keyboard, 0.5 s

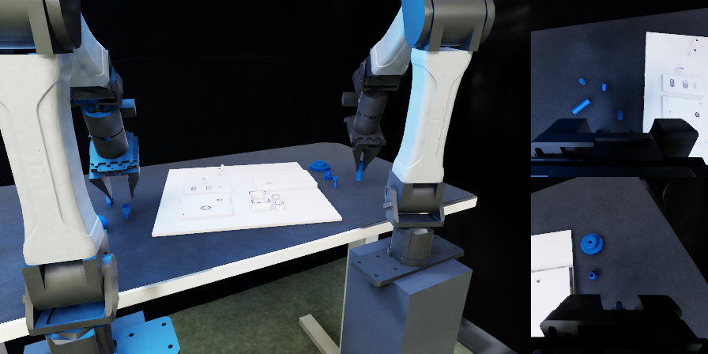R 235 284 836, -1 88 48, 100 2 -1, 13. L -290 276 649, -14 84 52, 96 0 27, 37. Camera 344, 0 35 94, 100 1 0

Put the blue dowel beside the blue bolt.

R> f16 s1 k1 x13 L> x1
